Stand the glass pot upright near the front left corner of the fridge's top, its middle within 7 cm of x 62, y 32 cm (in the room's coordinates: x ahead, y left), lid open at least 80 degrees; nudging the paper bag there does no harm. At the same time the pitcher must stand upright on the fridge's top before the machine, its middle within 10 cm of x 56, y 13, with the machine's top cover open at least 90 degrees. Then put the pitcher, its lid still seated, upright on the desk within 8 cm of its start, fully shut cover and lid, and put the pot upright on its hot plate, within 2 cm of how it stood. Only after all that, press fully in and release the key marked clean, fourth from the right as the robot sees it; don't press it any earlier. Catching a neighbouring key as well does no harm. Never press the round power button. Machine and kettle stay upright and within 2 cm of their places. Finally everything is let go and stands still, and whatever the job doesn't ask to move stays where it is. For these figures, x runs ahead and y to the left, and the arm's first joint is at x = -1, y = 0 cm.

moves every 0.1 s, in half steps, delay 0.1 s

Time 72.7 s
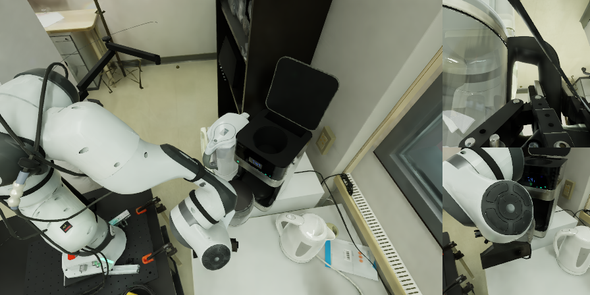C552 R481705338482574565402493481021e416565314

R456360517520518486490
R488354543525518481490
R526356560531516473490
R557362562532514467490
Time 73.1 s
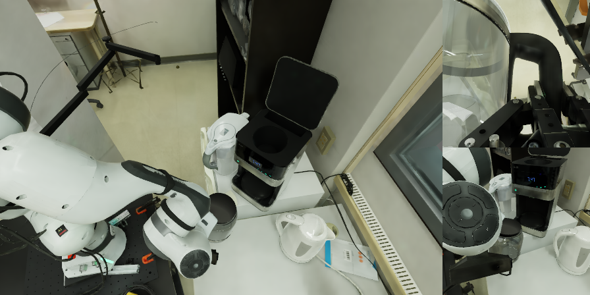C552 R466704332478576561402485484021e403563298

R540346557525518473490
R506338552516520480490
R498364541513518485490
R486348550515520483490
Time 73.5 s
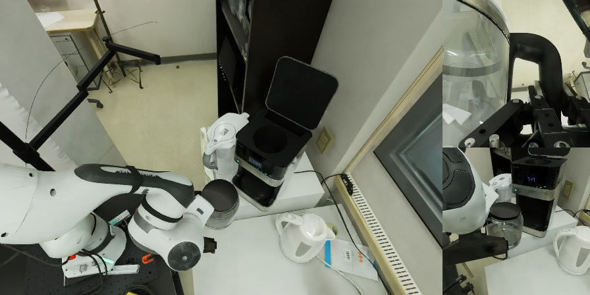C552 R466689339485573566401491487021e383566284

R479336557515522483490
R489358547513518483490
R480346553513516485490
R476336562513516485490e333598472
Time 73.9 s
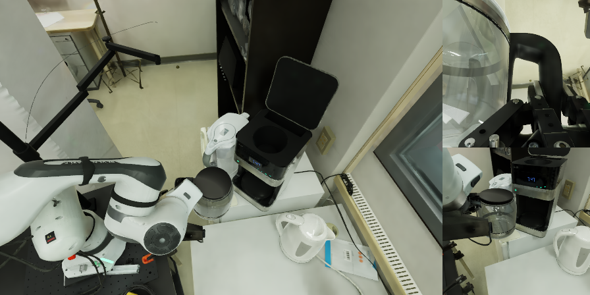C552 R461677346491573568400494493021e363572279

R486360550512514487490e368582484
R481350557511514485490
R479342569514514487490
R489362559514514489490
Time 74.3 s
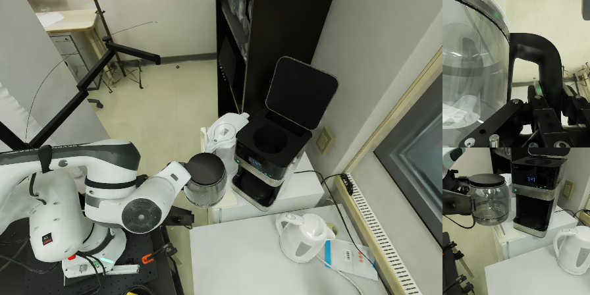C552 R456666352493574567400494496021e350579277

R488352572514512489490
R491352587516512489490
R499370576516510489490
R498364592516508491490
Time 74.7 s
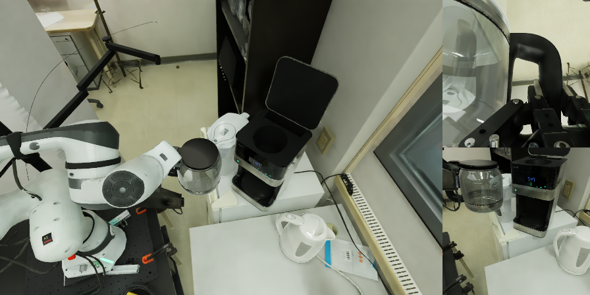C552 R451655362497574567400495500021e342586275

R508368598516510491490
R518380582516510489490
R526380587516510489490
R528382590514510489490
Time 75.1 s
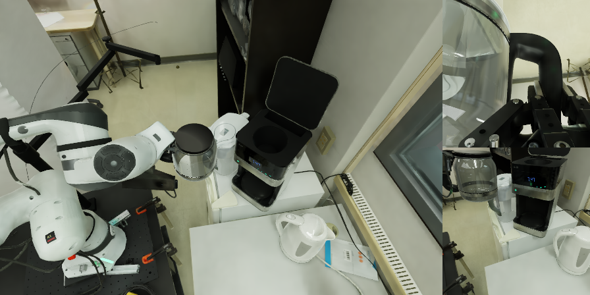C552 R448650370497574567400495501021e342587274

R533384604514510489490
R538388617514510489490
R538398596515508491490
R538402598513508493490
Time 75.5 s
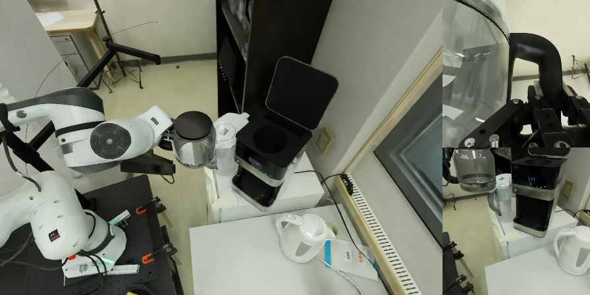C552 R447645380500574567400496503021e346584273

R544408605513508493490
R548408619515510491490
R545412601515508491490e564450526
R544414609515508491490e570448533
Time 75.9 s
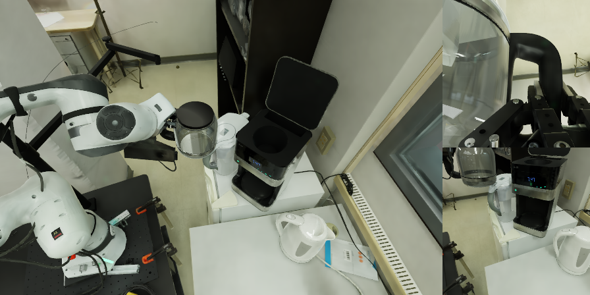C552 R449643392500574567400496505021e354577276

R542416589515508493490
R545418601515508491490
R547418613515510491490
R550420629515510491490
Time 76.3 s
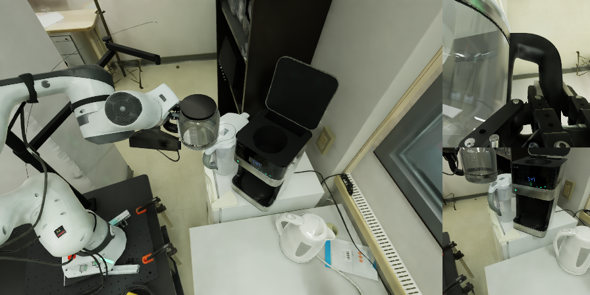C552 R451643399501574567400496506021e361572280

R544422609515508491490
R541424592515508493490
R544424597515508493490
R547422611515510491490
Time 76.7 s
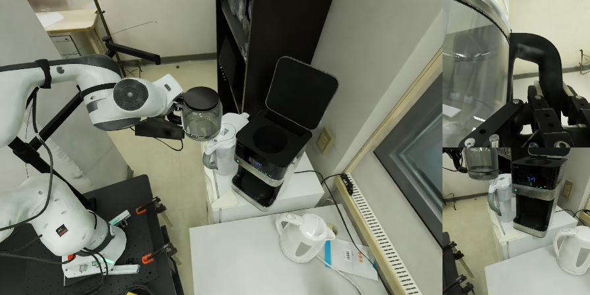C552 R453643409502574567400496507021e368567287

R548422629515510491490
R541422614515508491490
R538426596515508493490e547482542
R540428600515508493490e550484545
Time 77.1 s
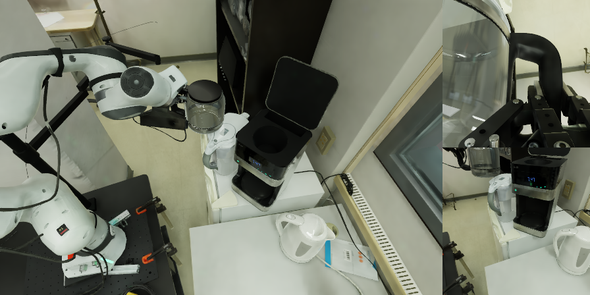C552 R456642418503575566400497508021e375564294

R545426611516510491490
R548426627516510491490
R546426615516510491490
R545432622515510491490
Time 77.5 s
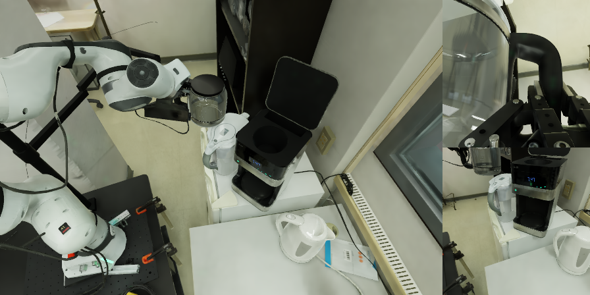C552 R458642428504575567401497510021e381562300

R546436627515512491490
R548438635515512491490
R548448639515514491490
R550458639515514491490
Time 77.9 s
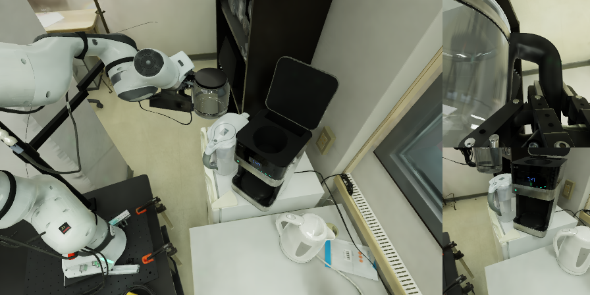C552 R461643440506574567401496513021e388561310

R550462629513514491490
R551476622513518491490
R550484618512520489490
R546482607514520489490
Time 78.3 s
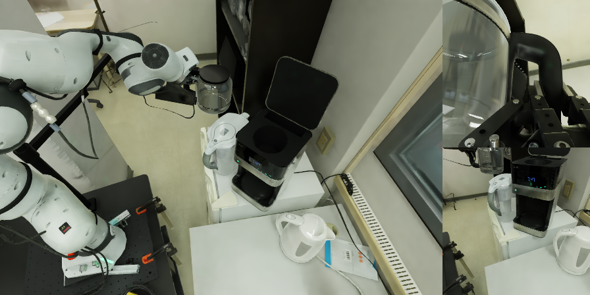C552 R465649454511575565402497520021e396562323

R543492602515522491490
R542500596515524491490
R542500587515524491490
R540510580516524489490
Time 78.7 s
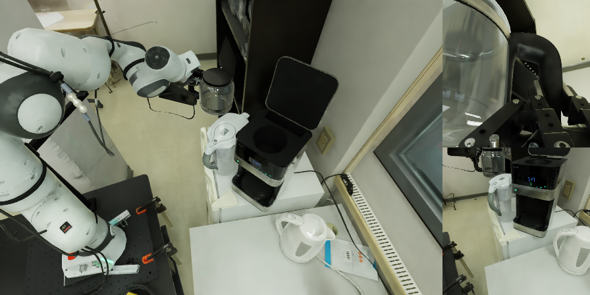C552 R468658462517575563404497529021e403565333

R541512573516524489490
R540510565516524489490
R537500560514522489490
R533488554514518489490
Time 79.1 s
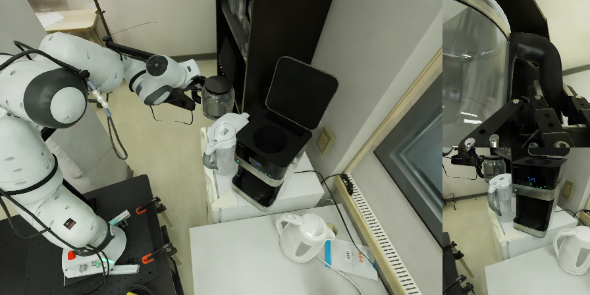C552 R470669466524576561408497540021e406569342

R531476551516514489490
R530466549516512487490
R529462545516510487490
R529460541516508487490
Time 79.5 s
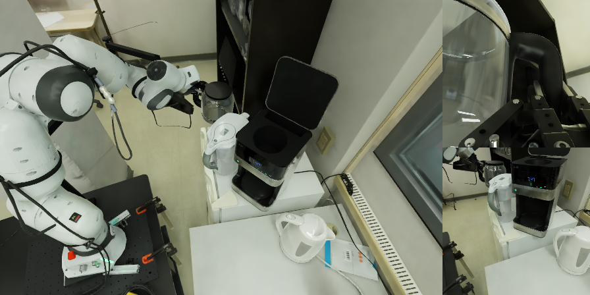C552 R471675468527576559411497545021e406572347

R527458542516508487490
R526458540514508487490
R526460540514508487490
R524458540514506487490
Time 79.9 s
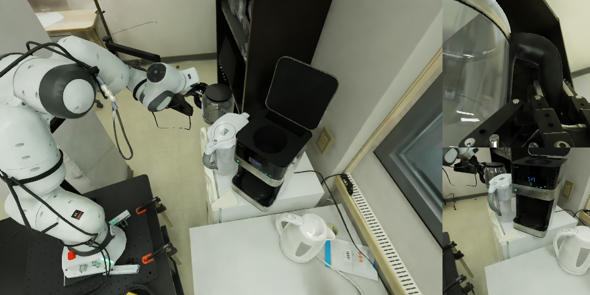C552 R472678468530576558412498548021e405574350

R524452540516504489490
R524448538516504489490
R526442536516504489490
R523440534516502489490
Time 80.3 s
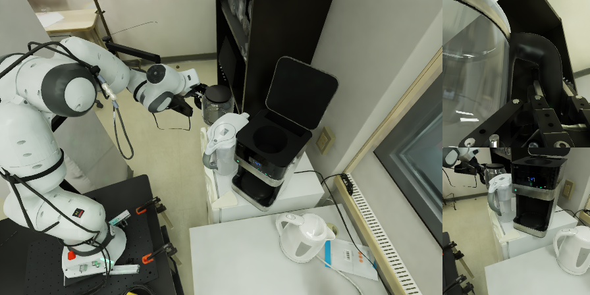C552 R472679469531576558413498549021e405574352

R523440534516502489490
R523442534514502489490
R520450529512502489490
R514466520509500492490
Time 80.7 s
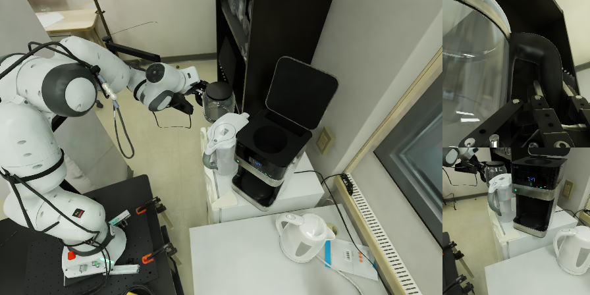C552 R474674472534572561413499549021e405574352

R508486509
hold
R500508498
R500508498
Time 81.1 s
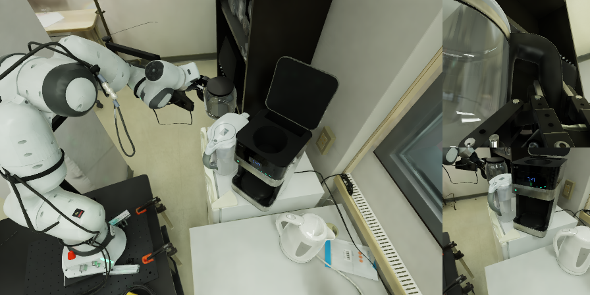C552 R475671474535570563413499550021e405575352

hold
hold
R500494498
R500494498
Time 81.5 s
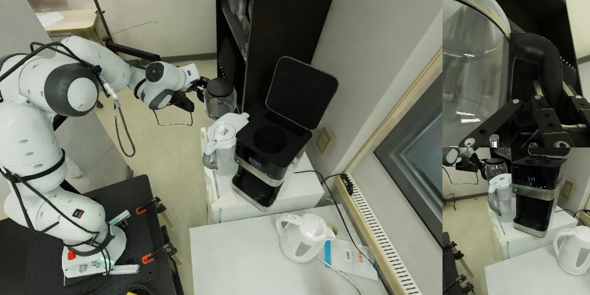C552 R475672474535570562413500549021e406575353

R498496498
R498496498
R498496498
R499514496
R502534491
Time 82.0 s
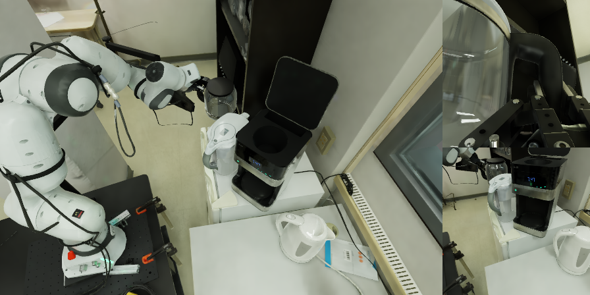C552 R475672474535570563413500549021e406575353

R505562487496500501490
R511590482
R509588482
R507596482
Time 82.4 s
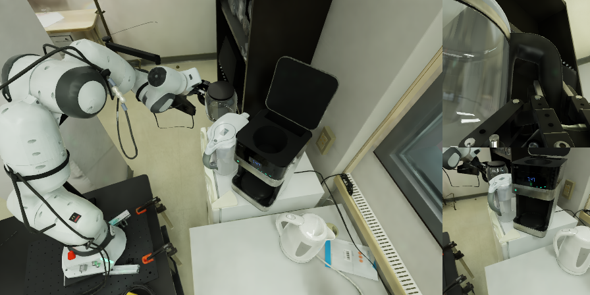C552 R476680472535570562413499549021e411578355

R505598485496498499490
R504578487
R503580485
R503580483498496498490
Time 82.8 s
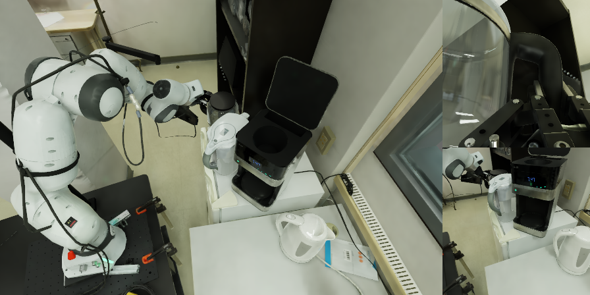C552 R478693470535571561413501549021e417583358

R503580483
R502580481
R499560484e520530518
R497552486e516526517
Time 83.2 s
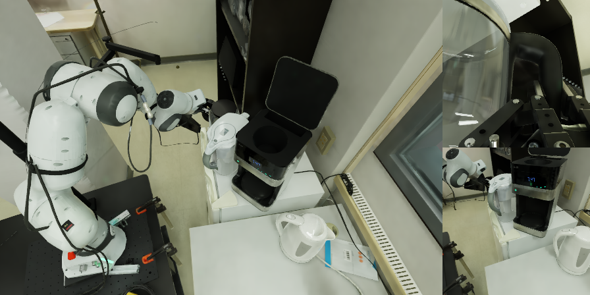C552 R480703467535572560412503548021e423588361

R494544489
R494540489
R492532489
R494532491
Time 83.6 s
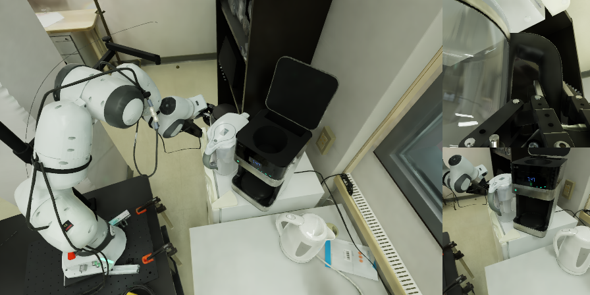C552 R480708466535571561412503547021e425591363

R494530491
R495528493
R495528495
R493528495
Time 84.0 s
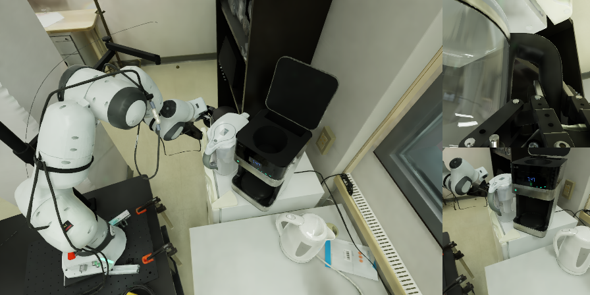C552 R480710466535571560412504547021e426592363

R493530497
R493526497
R494522499
R492516500
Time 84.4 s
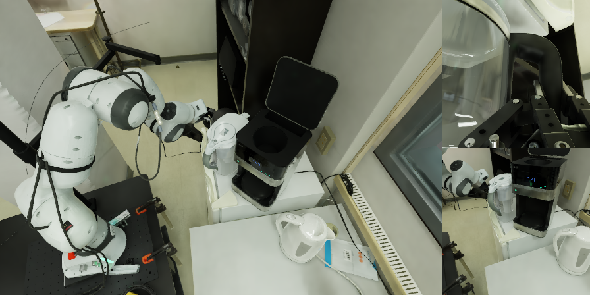C552 R481713465535572560412504547021e427594364

R492512500
R492510500
R491510498
R493510497
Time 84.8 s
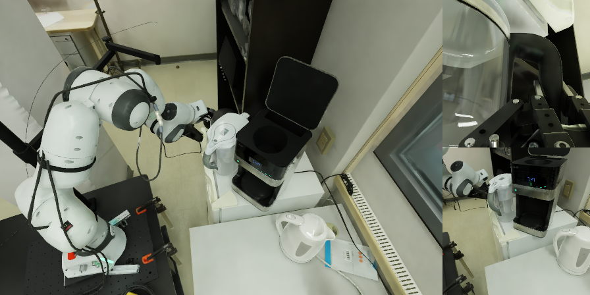C552 R481713466535571561412503547021e427595364

R495510495
R495512493
R493512493
R493512493
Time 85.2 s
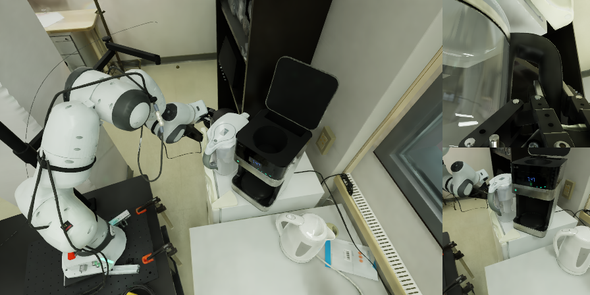C552 R481713466535571562412502548021e427595364

R491514494
R491514494
R491514494
R493512493
R493512493
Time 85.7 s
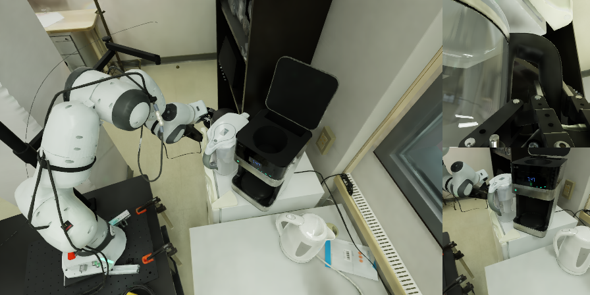C552 R480713466535571562412502548021e427595365

R496510493
R496510493
R496510493498502502518
R496510493498500502518
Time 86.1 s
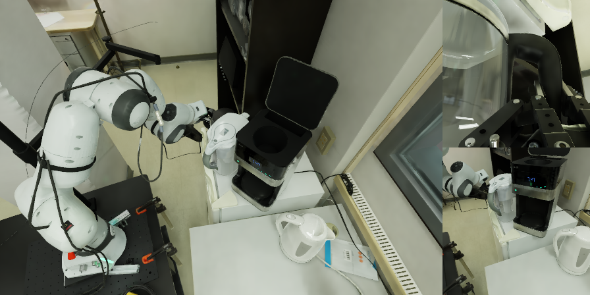C552 R480713466535571562412502548020e427595365

R496510493498500500518
R496512493496500503509
R497510495
R500508498
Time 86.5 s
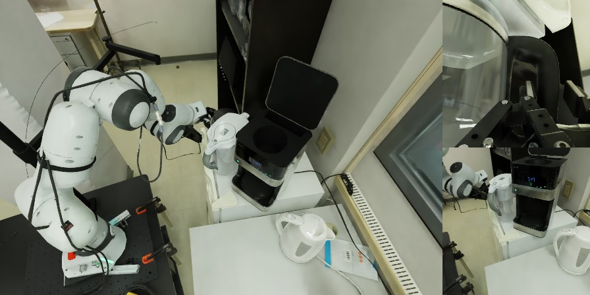C552 R480714465535570562412502548038e427595365

R500506498
R500506500
R500506500
R500504500
hold
R494496489500502502500
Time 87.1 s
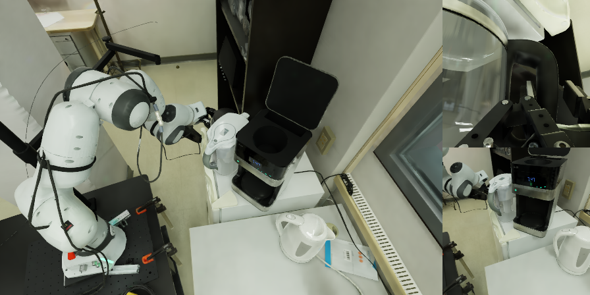C552 R479714465535571561412502548038e427595365

R487488476502504502500
R474472454503508504500
R465454436505510503500
R468454443504510501500
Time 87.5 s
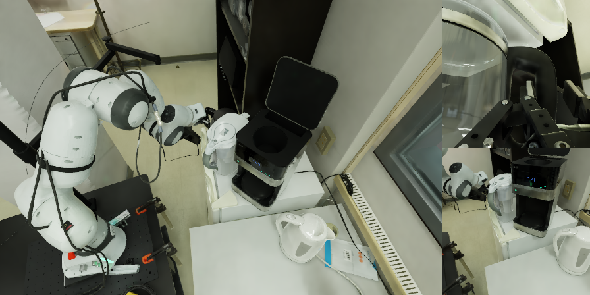C552 R478715462535572560413501549038e426593364

R462428434504514509500
R461408426502520518500
R456380415500526529500
R454362405495528536500
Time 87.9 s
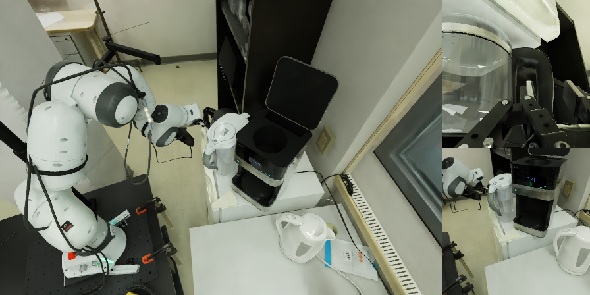C552 R474706453535574558419494558038e420583356

R464388424495520527500
R462384420495522527500
R460390414494524532500
R463400426496526529500
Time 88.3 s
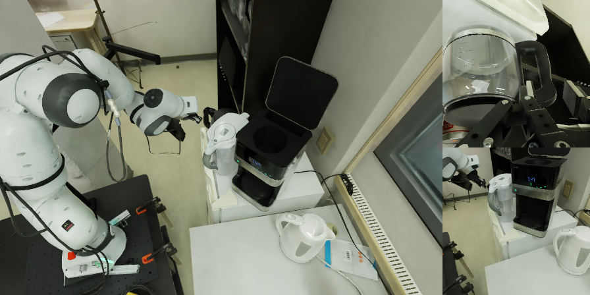C552 R471689443530581551428484568038e409570340

R466416442498522523500
R471422438498524521500e463464385
R482436440497528515500
R492436451496530511500
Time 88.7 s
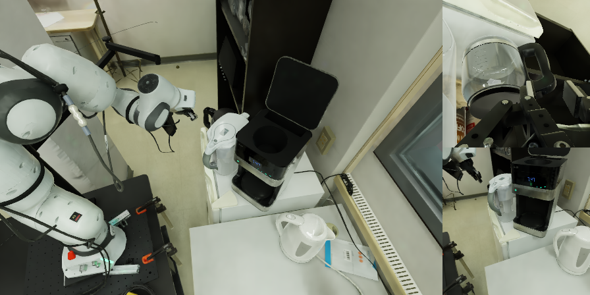C552 R468678436526584547438478575038e402564327

R505448464498532500500
R514460479499532494500
R525484495499532484500
R533500510498530480500
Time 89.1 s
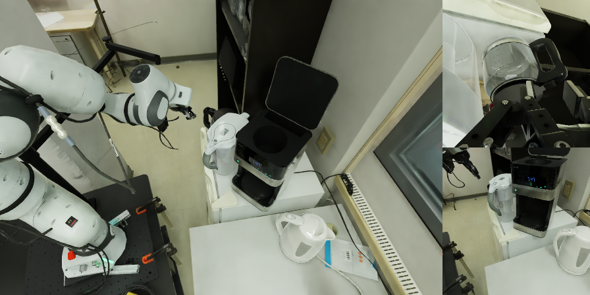C552 R469672431532585541451478585038e399562319

R532504518498524482500
R540516535500522478500
R537516540500516482500
R545530552501518475500
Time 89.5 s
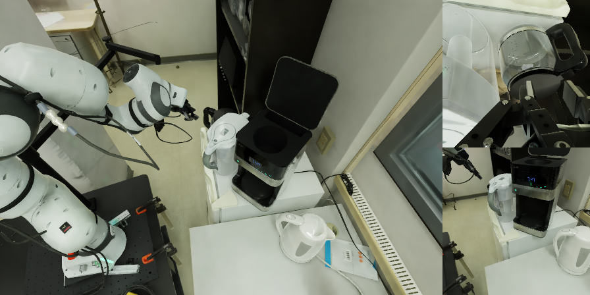C552 R472672429546582534461485591038e399562321

R555540562500522467500
R564550573500526461500
R561556582502526461500
R554558585503522465500
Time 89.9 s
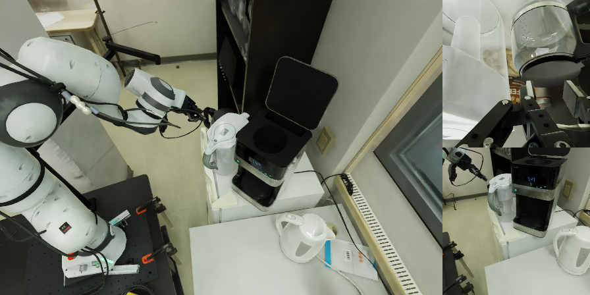C552 R483678433567571523474494596038e405565331

R538550576503516473500
R530546569502510481500
R526538560501506485500
R523534553502502489500
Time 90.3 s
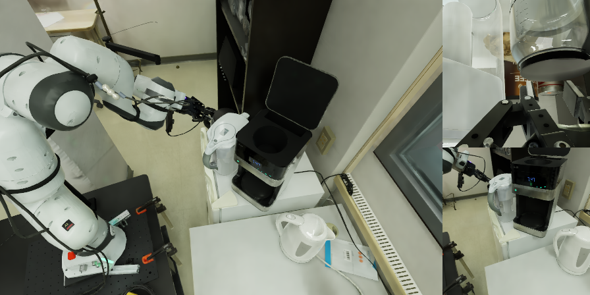C552 R489684439578561516483496598038e410570342

R518530547500500492500
R510526541
R506524540
R504524538
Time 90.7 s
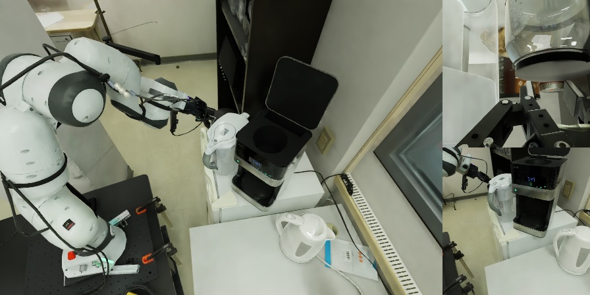C552 R492686442580558514485497599038e413573347

R503526536
R503526536
R505528534
R502524530
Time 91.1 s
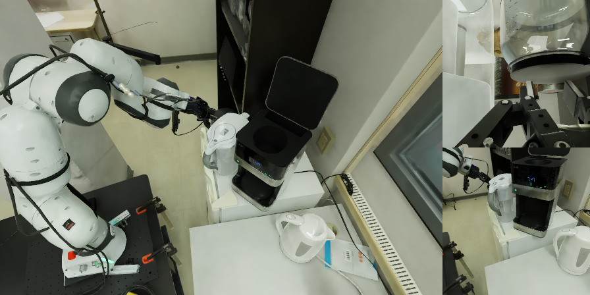C552 R493687443580558514485497599038e414575349

R499520527
R496516523
R496514523
R494514520
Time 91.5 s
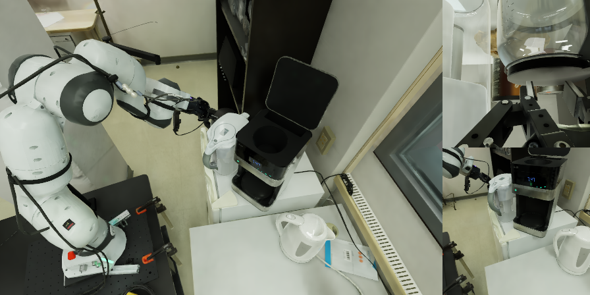C552 R494689445580558514484497599038e415576350

R493512516
R494508511
R497502505
hold
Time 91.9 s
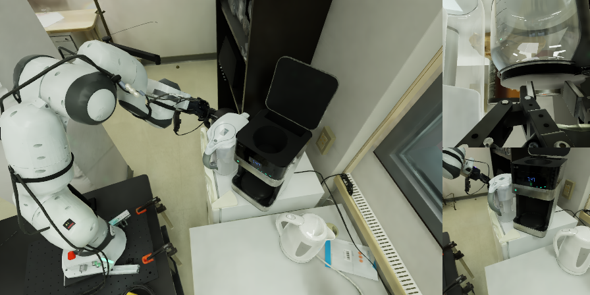C552 R493690447580558515483497599038e415577351

hold
hold
hold
hold
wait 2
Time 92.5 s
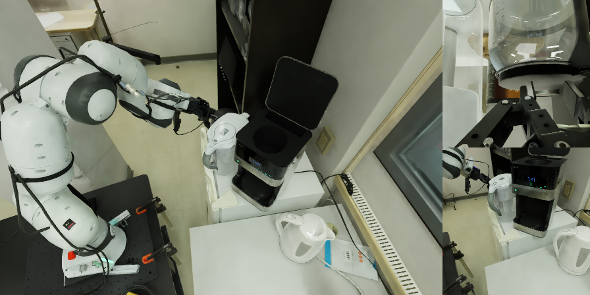C552 R493690447580558515483497599038e415577351

hold
R499498496
R499498496
R500498498
R498498498
R498500498500502500540
R500502498500502500540
R500506498500504500540
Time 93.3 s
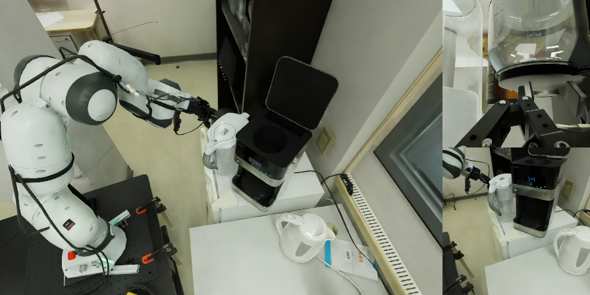C552 R493690447580558516483497598047e416577351

R502510498500506500537
R502514498500506498527
R502520498500506498517
R502526498500504498508
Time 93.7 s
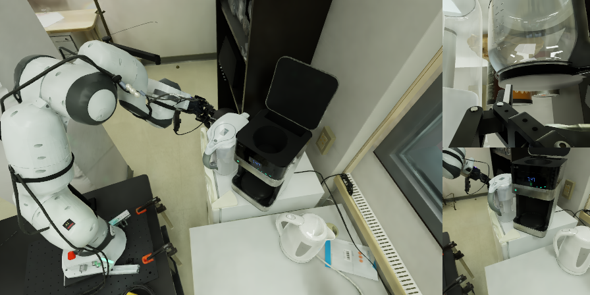C552 R493690447580558516483496599088e416577352

R502530498
R502530500
R502528500
R502522500
